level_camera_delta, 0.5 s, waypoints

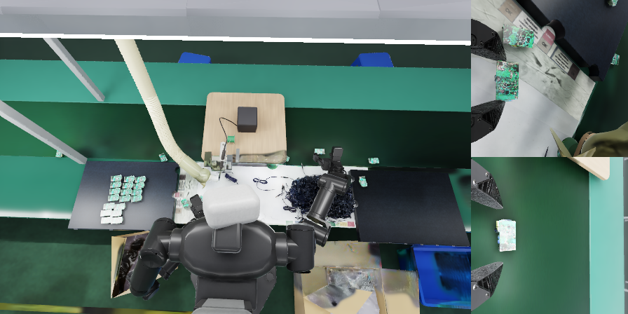R 498 1349 582, 3 66 75, 100 0 -4, 76. L -217 1364 302, -31 75 59, 87 -3 50, 55. Camera 1407, -1 92 39, 100 1 0

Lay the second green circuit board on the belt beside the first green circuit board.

R500500500500499499501 L575492545508512496488
